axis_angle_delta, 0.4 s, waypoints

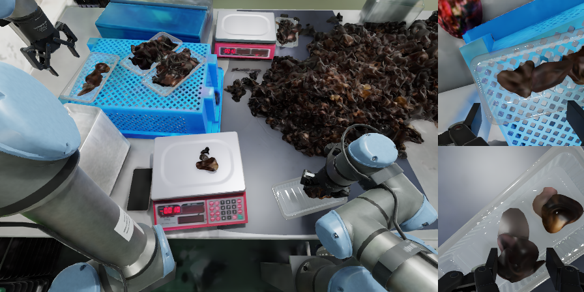R 275 -316 66, 1 1 -100, -41 -91 -1, 52. L 611 493 278, 0 0 -100, 91 -41 0, 87. Camera 75 2 759, 46 0 -89, 1 -100 0

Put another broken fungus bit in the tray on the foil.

right position: -0.1 -0.1 -3.5; rotation: -0.60 0.80 0.03 0.4; gripper: 1.2
left position: 0.0 0.0 0.0; gripper: 8.7
